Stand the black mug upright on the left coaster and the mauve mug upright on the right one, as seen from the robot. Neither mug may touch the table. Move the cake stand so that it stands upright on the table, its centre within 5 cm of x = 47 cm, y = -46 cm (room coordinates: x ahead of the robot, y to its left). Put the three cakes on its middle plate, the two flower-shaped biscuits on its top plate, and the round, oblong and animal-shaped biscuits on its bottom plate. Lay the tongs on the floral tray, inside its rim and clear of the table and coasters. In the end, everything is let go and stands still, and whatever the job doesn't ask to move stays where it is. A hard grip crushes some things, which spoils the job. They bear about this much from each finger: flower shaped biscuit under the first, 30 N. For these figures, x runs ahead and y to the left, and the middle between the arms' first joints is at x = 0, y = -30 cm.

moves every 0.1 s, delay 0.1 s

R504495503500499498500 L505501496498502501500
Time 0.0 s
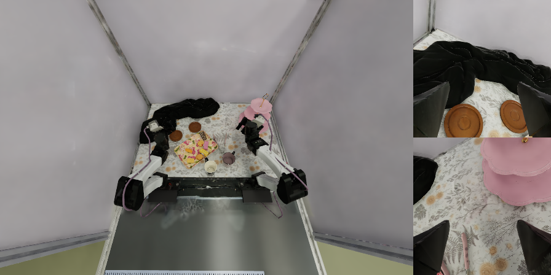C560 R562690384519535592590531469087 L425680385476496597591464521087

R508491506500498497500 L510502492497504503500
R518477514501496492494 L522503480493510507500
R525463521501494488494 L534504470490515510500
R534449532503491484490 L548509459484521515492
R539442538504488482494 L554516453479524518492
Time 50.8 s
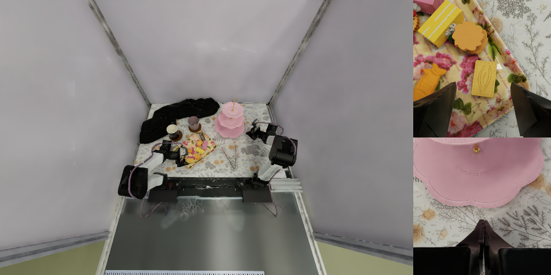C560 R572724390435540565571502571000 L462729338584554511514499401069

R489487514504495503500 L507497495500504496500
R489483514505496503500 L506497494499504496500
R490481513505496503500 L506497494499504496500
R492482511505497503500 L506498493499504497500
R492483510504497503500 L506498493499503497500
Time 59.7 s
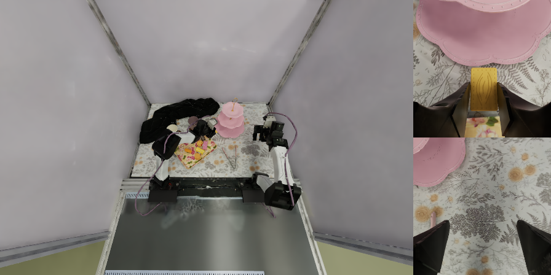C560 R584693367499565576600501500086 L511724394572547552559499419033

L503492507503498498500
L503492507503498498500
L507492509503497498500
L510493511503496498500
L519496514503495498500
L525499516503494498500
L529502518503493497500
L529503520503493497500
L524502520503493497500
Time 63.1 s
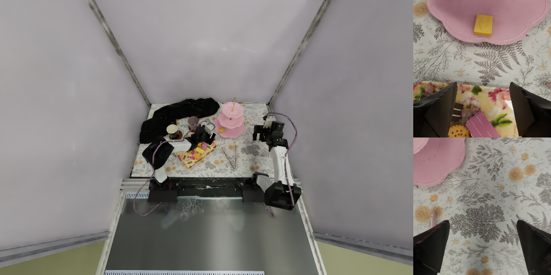C560 R584693367499565576600501500086 L503718380563546563571500429067

L444493445496483503514
L443500448495482504508
L450514458494482505509
L456526468494482506500
L467535482494484507500
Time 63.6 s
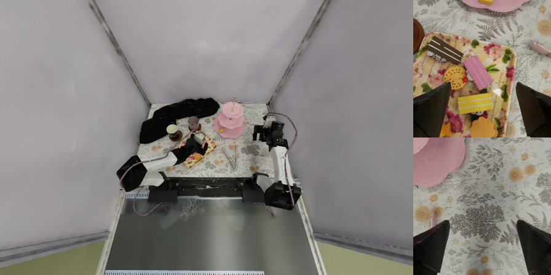C560 R584693367499565576600501500086 L487712358554546571580499440085

L474540490495486507500
L482530497497489504500
L487522500499492503500
L491509503501494500500
L494501504502496499500
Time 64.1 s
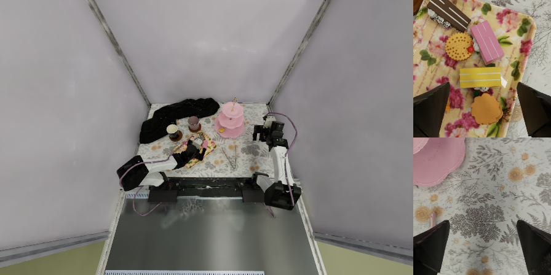C560 R584693367499565576600501500086 L482723354544553572585501447085

L495500503502496499500
L494502502501496500500
L493503501501496500500
L493503501501497501500
L493503501501497501500
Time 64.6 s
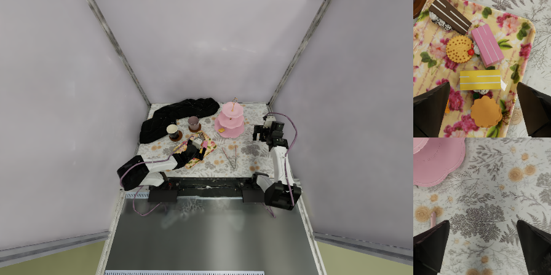C560 R584693367499565576600501500086 L483722355544552573585500448085

L493504501501497501500
L493504501501497501500
L493504501501497501500
L493504501500497501500
L493504500500497501500
L493504500500497501500
L494503501
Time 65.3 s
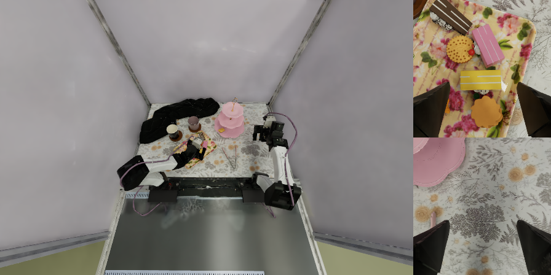C560 R584693367499565576600501500086 L482722355544552574586500448085

L494503501
L494503501
L495503500
L495503500
L495503501
L495503500
L495503500
L495503500
L495503500
L495503500
L496502500
L497501501
hold
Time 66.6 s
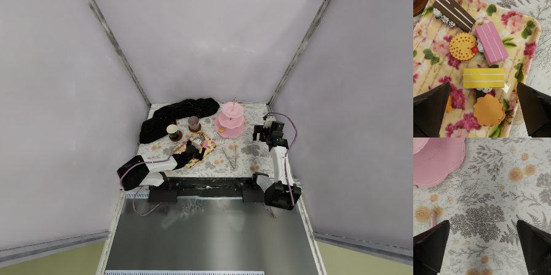C560 R584693367499565576600501500086 L481723355542552574587501450085

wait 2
L500502501
L502505502500501500500
L505511505500502500500
L508516507500503500500
L509519509501504500500
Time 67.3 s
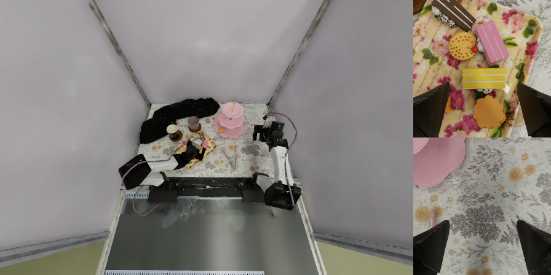C560 R584693367499565576600501500086 L481726355542553574587501450085

L510517509501504499500
L509513510502504498500
L509509511503503497500
L508505509503503497500
L506502508502502498500
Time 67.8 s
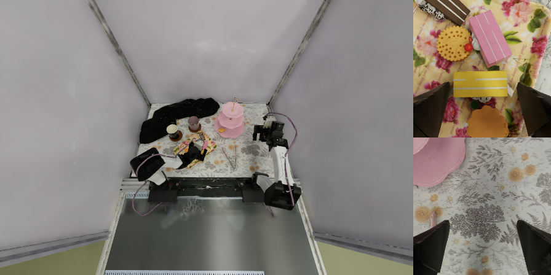C560 R584693367499565576600501500086 L483734357542554573586501449085

L505498506502502498500
L503497505502502499500
L502497504502502499494
L501498503501502500494
L500500503501502501488
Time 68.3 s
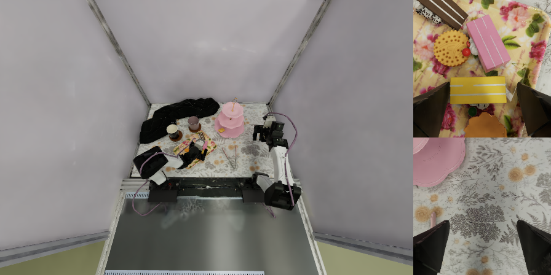C560 R584693367499565576600501500086 L485734358544552573586500449082

L500500502500502501488
L500500502500502501488
L500500502500502501488
L500500502500502501488
L500500502500502501488
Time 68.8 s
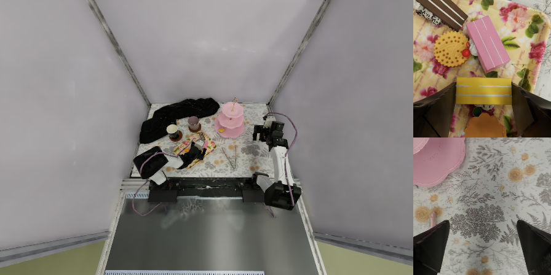C560 R584693367499565576600501500086 L485734358544552574586500448063

L500500502500502501488
L500500501500502501488
L500500501500501501494
L500500501500500501494
L500494501500500501494
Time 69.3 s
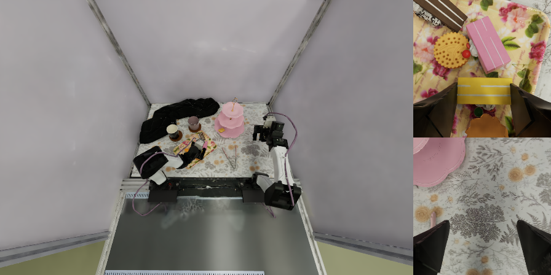C560 R584693367499565576600501500086 L485734359545552573585500447061

L500489501500500501504
R493502498500498500500 L503476506501502500500
R487503497500496500500 L506463511501504499500
R470507493501491500500 L514450526503509497500
R454512489501486501500 L521445535503514496500
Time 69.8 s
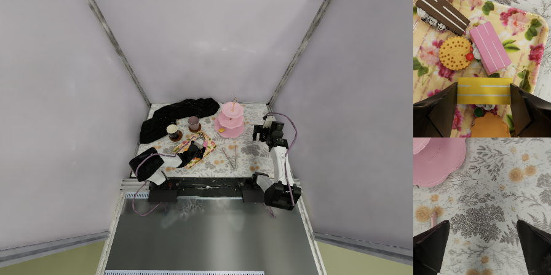C560 R583693367498565576600500502086 L485729360546551572584500446061

R436519484501481502500 L526451545504520496500
R428522482501480503500 L530458548503525496500
R423523482502479503500 L535464550503529496500
R423522482502480503500 L538466550503532496500
R425521484503481503495 L540463548504533495500
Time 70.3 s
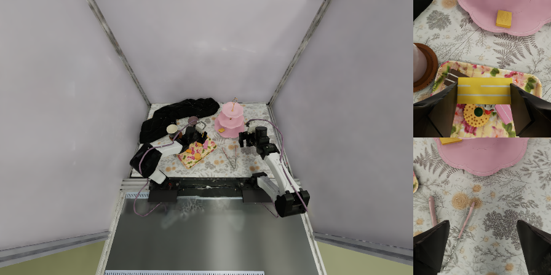C560 R556698361473562574594501533086 L492712383561543566574498433061

R426519486503482503495 L540459548505534494500
R425519487504482504494 L539460544505534493500
R424520488503482504500 L538464540504533493500
R424519488504482504500 L535474528503530494500
R422517489505481505500 L534482519501528495500
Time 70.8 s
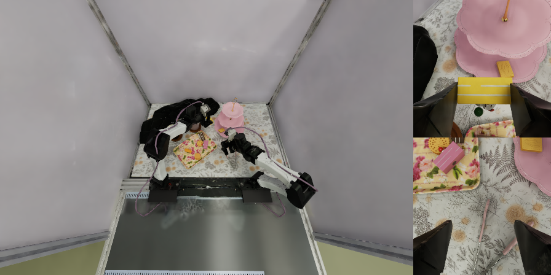C560 R525706353449560562578502562080 L505697407583532546548500412061

R421515488506480506500 L529492505500522497500
R419511488506480507500 L525497498499517498500
R419507489507478508495 L517500493498511499500
R417503491507477509500 L514498493498508499500
R425501495508476510500 L510495495499505499500
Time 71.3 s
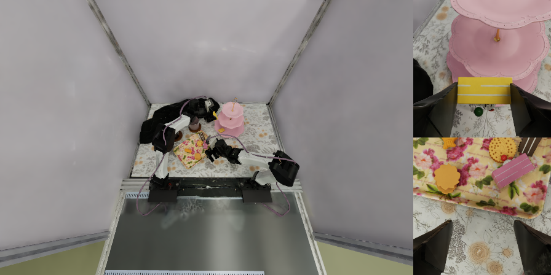C560 R497719347435561545559502581077 L513697413591528529531499405061

R435503496508476510500 L508494496499504499500
R453506498507480509500 L507494495500503500500
R465507499506484507500 L507494495500503500500
R474501499505489507500 L507494495499503500500
R479496500505492506500 L507494495499503499500
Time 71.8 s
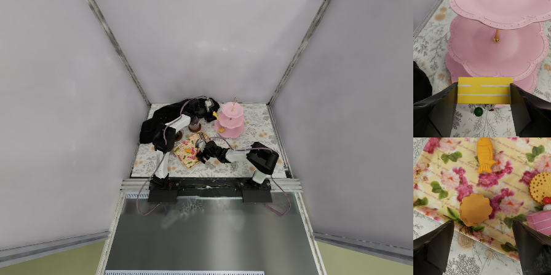C560 R481727346424557532540502592075 L513697413592528528530499405061

R484491500504495506500 L507494495499503499500
R487490500503496505500 L507494495499503499500
R489491499503497503500 L507494495499503499500
R491492499502497502500 L507494495499503499500
R492493498502497502500 L507494495499503499500
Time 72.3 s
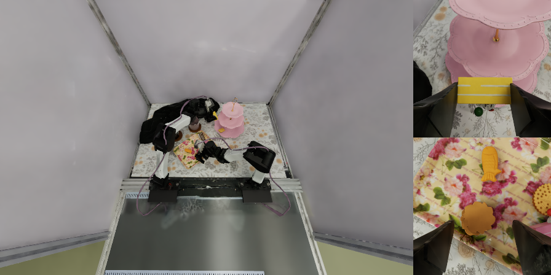C560 R478727346421553531537501593075 L513697413592528528530499405061

R492494498502498502500 L507494495499503499500
R493495498501498502500 L506494496499503499500
R493495498501498502500 L506496496
R494496497 L504500496
R494496497 L503502496
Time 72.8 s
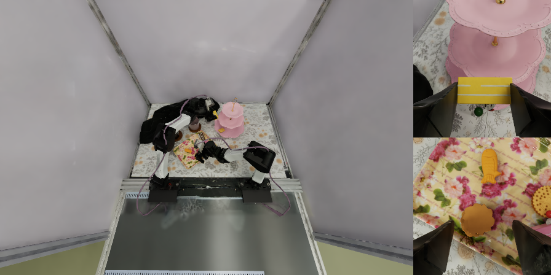C560 R478727347421552531537501593075 L514694413593527527528500404061

R494496497 L503503496
R494496497 L503503496
R494496497 L503502497
R494496497 L503502497
R495497498 L503502496
R496497499 L503502497
R498499500 L503502497
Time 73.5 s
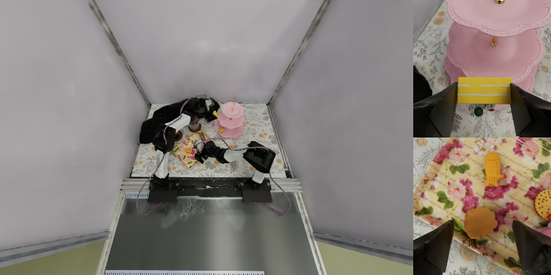C560 R477726346420551530535501594075 L514695413593527527528499404061

L503502497
L503502497
L503502497
L503502497
L502501498
hold
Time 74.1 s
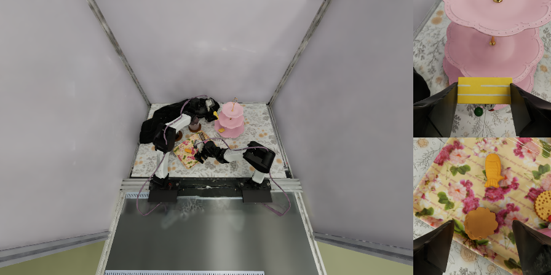C560 R476726346419551530535501594075 L514695413593527526527499404061

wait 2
L503500500
L506502501
L514505502
L521509503
L526511505
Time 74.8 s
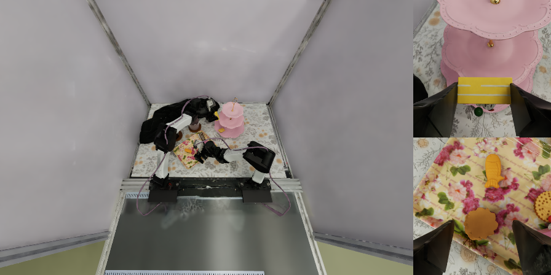C560 R476726346419551530535501594075 L518697412593527524525498403061

L528512507
L524510510501497500500
L520507511502496500500
L515504512502496500500
L512502512502495500500
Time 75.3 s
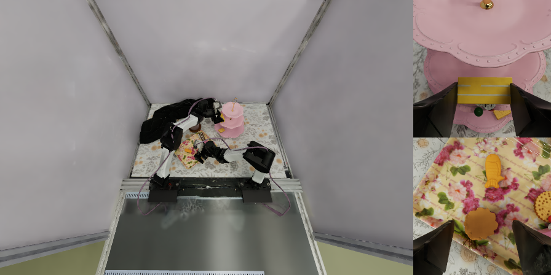C560 R476726346419551530535501594075 L528702413593529521523497403061

R499501500 L508500510502496500500
R498502500 L505501508501496500500
R496507499 L501501507501496500500
R495510498 L500500506501496500500
R494513499 L499499506501496500523
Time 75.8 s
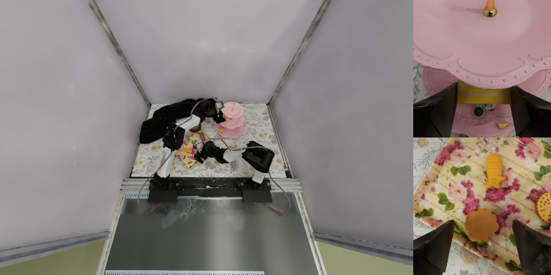C560 R475727345419551529534501594075 L531703414593528523524498403061

R494513501 L499498506501497500523
R495510504 L499497505501497500519
R496506505 L499497505501497500500
R497501504 L490495502501497500500
R498498504 L481492500501497500500
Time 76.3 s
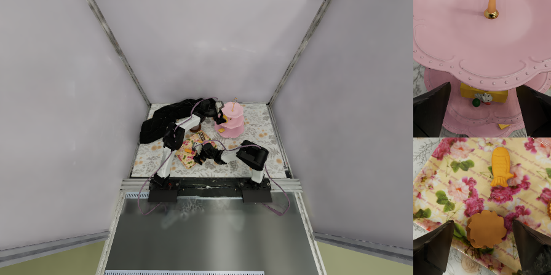C560 R474732345419552528533501594075 L531703414593528523524498403083

R499498503501502501494 L475491498500496500500
R500498503501502500494 L470487497501495500500
R501499503500502500488 L457472495503492499500
R501500502500502500488 L444463494504489498500
R502501502500502499488 L427460490503484499500
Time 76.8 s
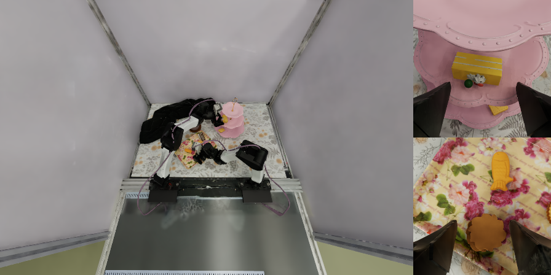C560 R473732345419551528533501594061 L522706409591533524527493404083

R502501502500502499488 L419458490503481499500
R502501502500502499488 L415463486502476500500
R502501502500502499488 L415470483501472502500
R502501502500502499488 L414479478499468503500
R502501502500502499488 L414485476497465504500
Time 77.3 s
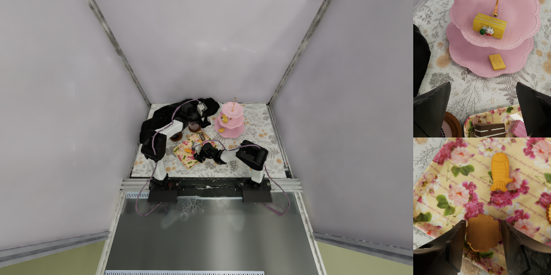C560 R473731345419551528533500594044 L496695402584534542547493412083

R502495502500502499488 L411491475495462505500
R502489501500501499494 L409496474493461505500
R507474503499502500494 L407501472491460506500
R512459506500502500494 L406505470490460506500
R523443514500504501504 L405508467489460506500
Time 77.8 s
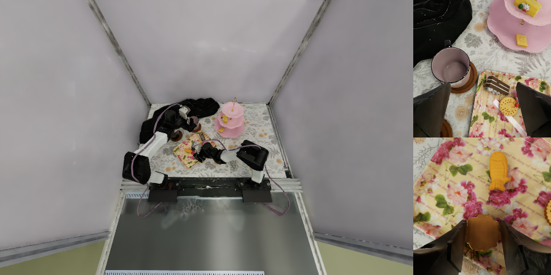C560 R474728345420552529534500594043 L464686390557539572580494440083

R532436523500506501500 L405511465488460506500
R546442530499508499500 L405513463487460506500
R554452530498508497500 L406515461486460506500
R558459527496507495500 L407517459485461506500
R557461525496506495500 L408518457485461506500
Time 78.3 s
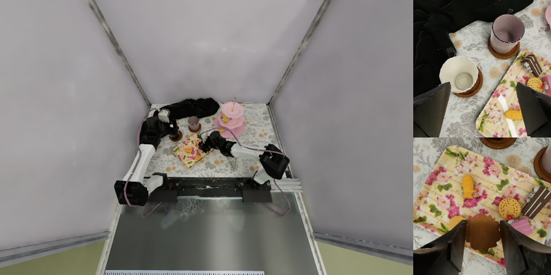C560 R484705357421547539544499590043 L436682380524546586597495476083

R556459524495506496500 L414516458486465505500
R555458523496505497500 L421512460488468504500
R556460522495505497500 L437506467491477504500
R556462521495505497500 L451501473494484504500
R557468522495505497500 L468499481497492504500
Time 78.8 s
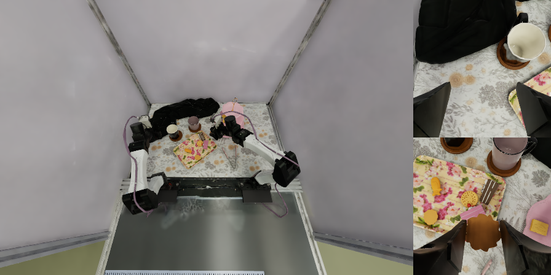C560 R505685371427547549555498583043 L407685367489558581599497516083

R559473522495504498500 L480499487499496503500
R561483524495504498500 L490498492500499503500
R563490526495504498500 L494497495
R561497528494503499500 L495497497
R560500529494503499500 L495497497501500503500
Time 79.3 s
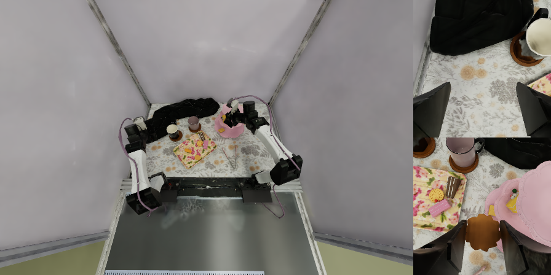C560 R531672388436549559567497574043 L402686363485560579598498521083

R558498529495503500500 L494497497501499503500
R556495529496503501500 L494497497501499503500
R545497527497502501500 L494497497501499503500
R535499525497502502500 L494497497501499503500
R516505517497501502500 L494497497501499503500
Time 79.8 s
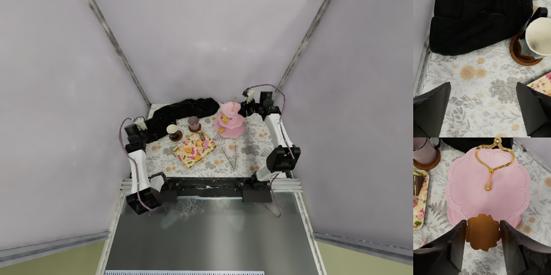C560 R553670403443550565574498567043 L402686363485560579598498520083

R502507512497500502500 L494497497501498503500
R496506506497499502500 L493497497501498503500
R495502505 L494497497
R495500502 L494498497
R496500499 L494498498
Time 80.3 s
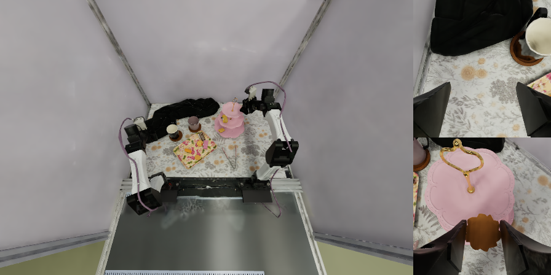C560 R555672408444552565575499566043 L402685363485559579598499520083

R497500498 L494498498
R498500498 L494498498
R498500498 L494498498
R498500498 L494498498
R498500498 L495498498
R498500498 L496499498
R498500498 L497499499
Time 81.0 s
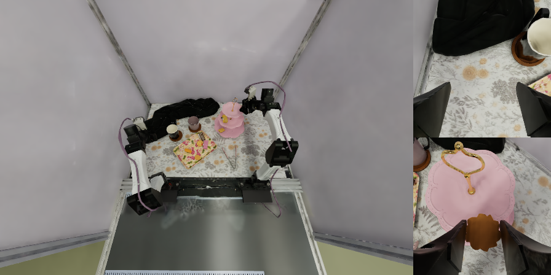C560 R555672408444551565575499566043 L401685363484559579598499520083

R498500498 L497500499
R498500498 L497501499
R498500498 L498501500
R498500498
R498501499
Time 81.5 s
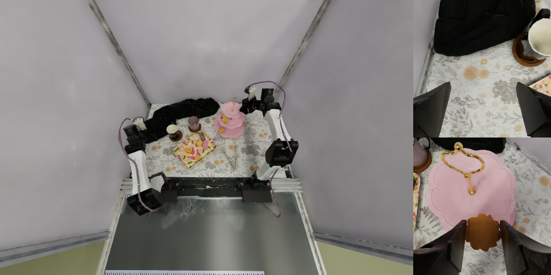C560 R555672408444551565575500566043 L401685363483559579598500521083

R499501499
hold
hold
hold
hold
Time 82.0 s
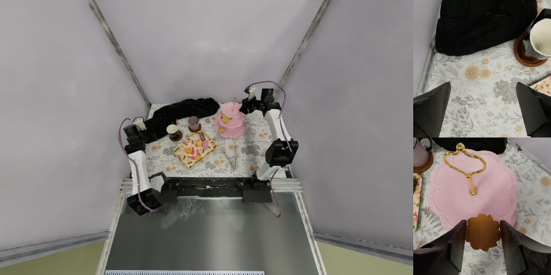C560 R555672408443551564575500566043 L400685363482559579598501521083

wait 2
R498503501
R497505503
R492511508
R489516512
R489519515
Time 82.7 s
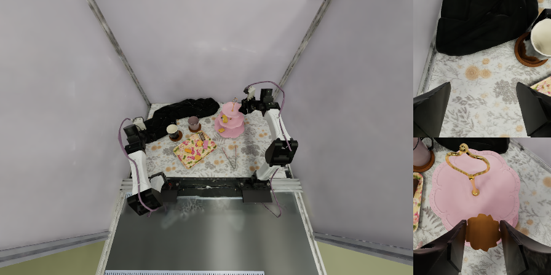C560 R553673408442552563574501567043 L400685363482559579598501522083

R491522516
R496522514501503499500
R499523511501503499500
R501520509500503498500
R503517507500503498500
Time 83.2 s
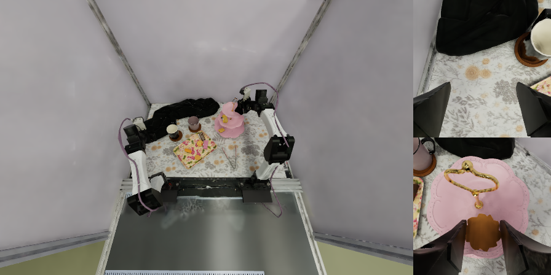C560 R548677412440550562573502568043 L400685363482559579598501522083

R503514506500503498500
R504512504500503498500
R504511503500503498518
R504511502500503498518
R505511502499503498515
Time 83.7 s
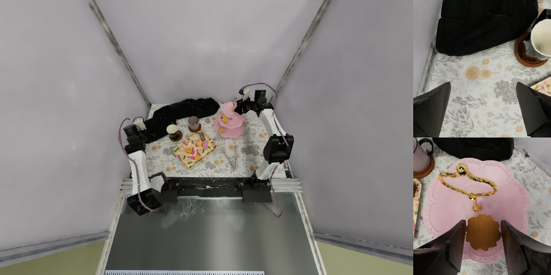C560 R548678413440550563573501568059 L400685363482559579598501522083

R505511501499503498500
R507504498499503498500
R510497495499503498500
R512494492499503498500
R515490489499504498500
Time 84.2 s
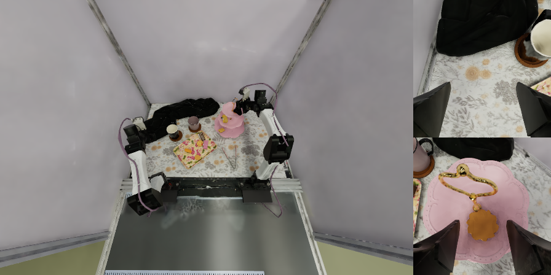C560 R548679413440550562573502568060 L400685363482559579598501522083

R510483484501505498500
R504476478502505498500
R487475470503507498505
R473483465502509498505
R453497461499510498507
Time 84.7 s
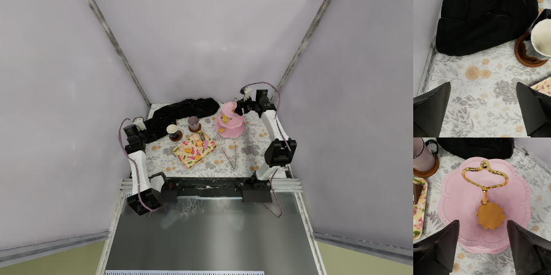C560 R544671405442550564574501567065 L400685363482559579598501522083

R445505465499512499500
R445509472500515499506
R448509477501517499500
R453514483502518499506
R457519487503519499500
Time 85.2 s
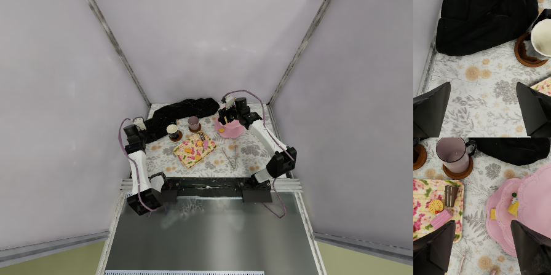C560 R518674390443553563575502566072 L400685363482559579598501522083

R463533493504520500505
R465545497504520500500
R466557503503520500500
R466561505503519500500
R466558507505518501500
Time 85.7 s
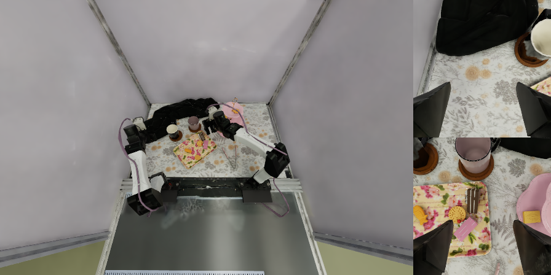C560 R497689381451555568582501558077 L400685363482559579598501522083

R466555507506518502500
R472550510507517503505
R478548513507517503505
R490539516506515503500
R498530518506514502500
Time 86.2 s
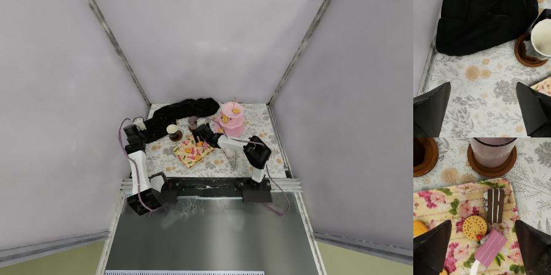C560 R481712380459556572587500549081 L400685363482559579598501522083

R504517517506511502500
R506508514506509502500
R507501511506507502500
R508500509505506501500
R510502507504506500500
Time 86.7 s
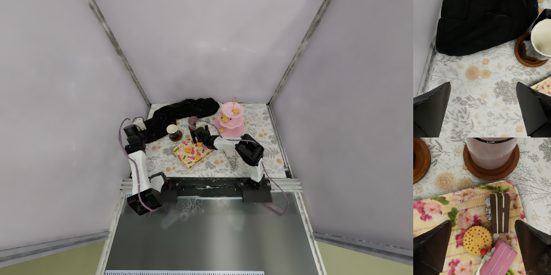C560 R479718383462553576590501544082 L400685363482559579598501522083

R511504506503506499500
R512505505503506498500
R512505505503506498500
R512505505503506498500
R512505505503505498500
R512505505503505498500
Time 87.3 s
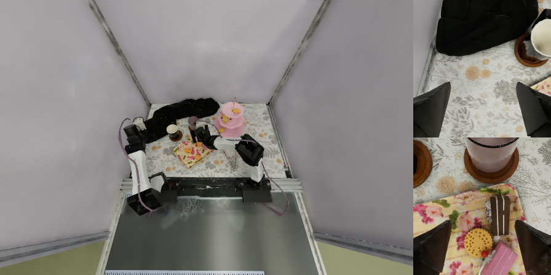C560 R479717383462552576590502544082 L400685363482559579598501522083

R512505505502505498500
R512506504502505498500
R512506504502505498500
R512506504502505498500
R512506504502505498500
R512506504502505498500
R511506504502505498500
R509504504502504498500
R506501503501503499500
R504500503
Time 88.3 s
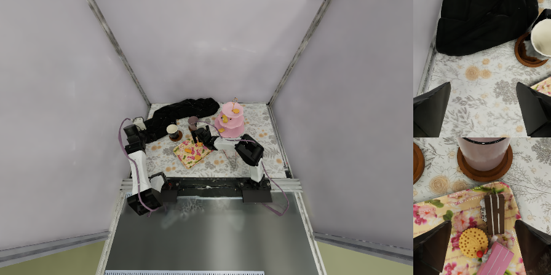C560 R481719384465552578591500541082 L400685363482559579598501522083

R503501502
R503501502
R503501502
R503501502
R503501502
R503501502
R502503504
R502506505500501500500
R501513509500502500500
R500517513
